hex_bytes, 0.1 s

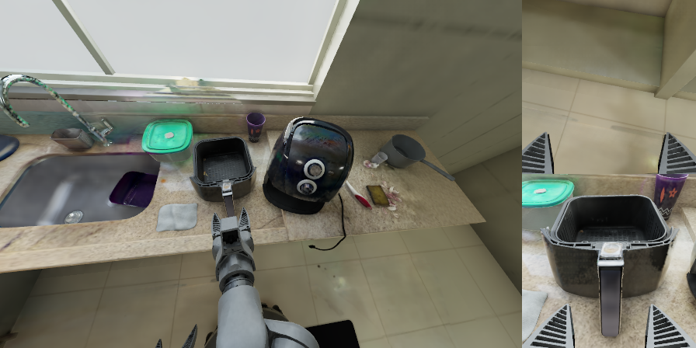R -50 528 141, -18 65 74, 97 1 23, 83. L -232 859 -246, -13 88 46, 96 -2 30, 119. Base. Camera 625, 9 86 49, 99 -10 0

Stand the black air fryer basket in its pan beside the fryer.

7F98017D08008008004D8800800800800800800021800800800
